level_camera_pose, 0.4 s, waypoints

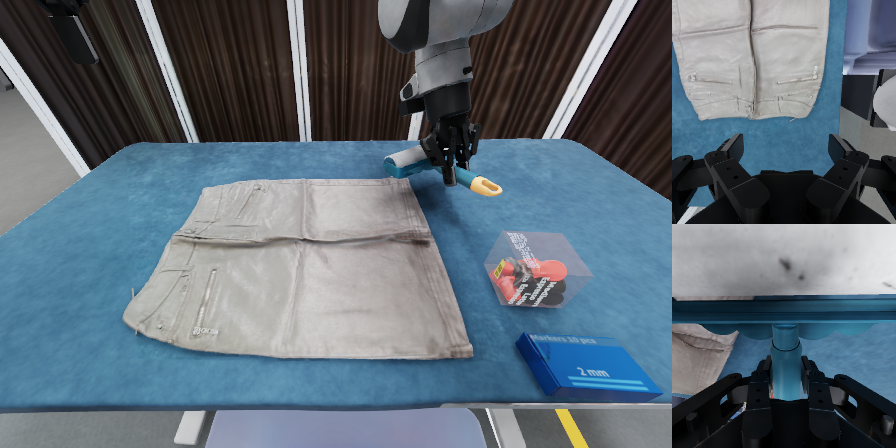R 230 275 447, 24 87 -43, 87 -1 48, 27. L -250 51 260, -1 100 0, -3 0 -100, 85. Camera 361, -1 67 74, 100 1 0
R558569362524587457587499548027 L438513315499600500497500400085

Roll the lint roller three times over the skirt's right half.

R573571362541589480538503592000
